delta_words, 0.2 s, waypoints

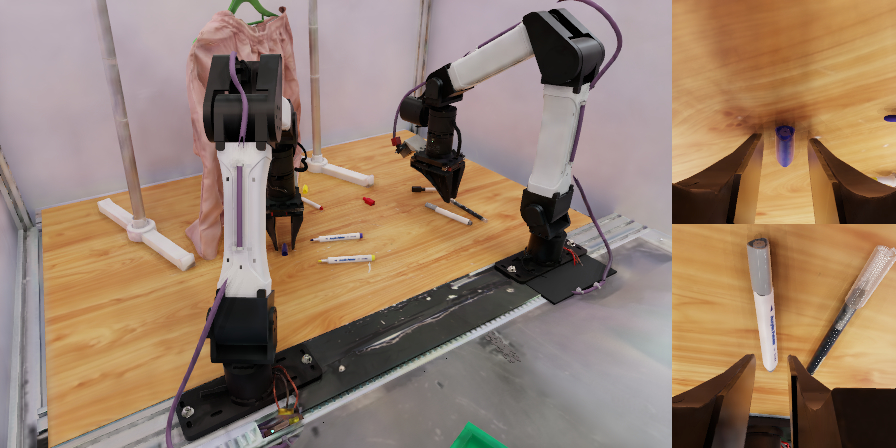R 254 479 914, 1 100 1, 70 -2 71, 23. L -109 514 774, 0 100 0, 99 0 11, 30. Camera 532, 0 52 85, 100 0 0

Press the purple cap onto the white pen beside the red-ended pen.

R left 5 up 24 away 1 tipleft 1 open 1 L down 5 near 2 tipaway 0 open 1
